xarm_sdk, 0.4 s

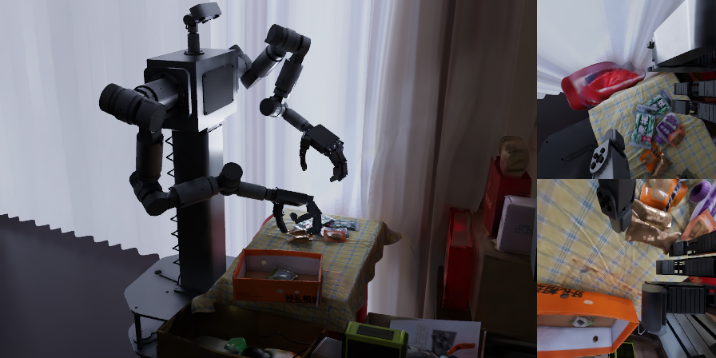R 388 -51 70, 9 -24 -97, -100 -3 -9, 63, tips -58 -55 144, -85 -144 146, -44 -131 133, -6 -90 64. L 387 230 195, -31 3 -95, 95 11 -30, 99, tips -59 60 142, -81 170 130, -61 197 128, -11 105 32. Camera 907 -1738 897, -32 88 -34, 94 35 0
right.set_servo_cartesian([387.6, -50.7, 69.9, -174.8, -14.1, -89.3])
right.set_gripper_position(434)
right.move_thumb(-57.9, -54.7, 143.5)
right.move_index(-85.2, -143.6, 146.4)
right.move_middle(-44.3, -131.1, 133.4)
right.move_ring(-5.6, -89.9, 63.6)
left.set_servo_cartesian([386.8, 229.7, 195.3, -162.4, -3.6, 95.7])
left.set_gripper_position(652)
left.move_thumb(-59.1, 60.0, 142.4)
left.move_index(-81.4, 169.8, 130.4)
left.move_middle(-60.6, 197.3, 127.5)
left.move_ring(-11.2, 105.1, 32.5)

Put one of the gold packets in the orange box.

right.set_servo_cartesian([387.5, -56.2, 74.2, -174.6, -14.4, -89.2])
right.set_gripper_position(417)
right.move_thumb(-57.9, -54.5, 143.6)
right.move_index(-85.1, -143.4, 146.4)
right.move_ring(-5.6, -90.0, 63.9)
left.set_servo_cartesian([386.5, 227.3, 195.0, -162.3, -3.2, 95.6])
left.set_gripper_position(656)
left.move_thumb(-59.0, 60.8, 142.1)
left.move_index(-81.3, 169.5, 130.4)
left.move_middle(-60.5, 197.2, 127.5)
left.move_ring(-11.3, 105.1, 32.2)
